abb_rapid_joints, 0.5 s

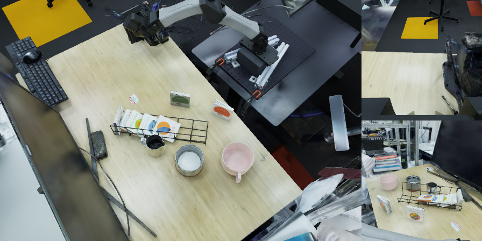R joints -41 147 121 -23 37 39, 410 -459 72, 0 -80 -60, -100 4 -6, 32. Camera 942 470 1245, -30 -33 -89, -74 67 0
MoveAbsJ [-40.7,146.8,120.9,-22.8,37.2,39.0], vmax, fine, tool0;
g_MoveTo 32.1;

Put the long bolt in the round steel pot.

MoveAbsJ [-42.6,152.4,126.3,-29.3,40.0,42.4], vmax, fine, tool0;
g_MoveTo 32.0;
